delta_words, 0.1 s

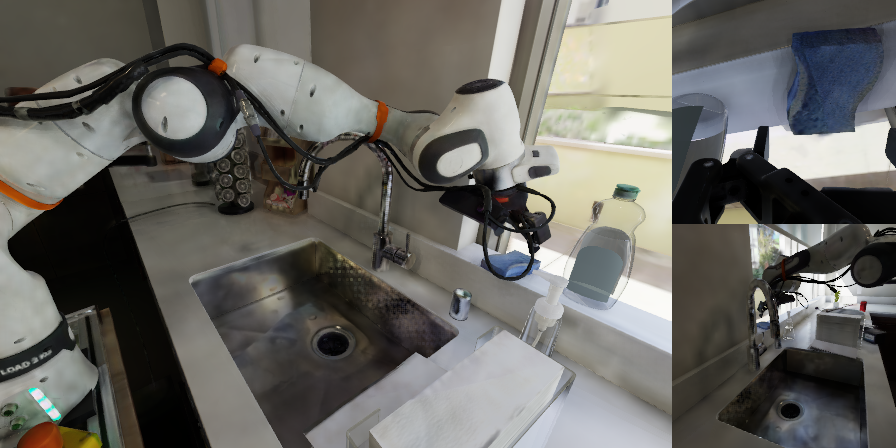R 379 302 579, 46 88 15, -34 1 94, 85. Camera 475, 0 41 91, 100 0 0

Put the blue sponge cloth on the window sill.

R left 49 up 30 near 15 ccw 1 tipleft 1 close 1
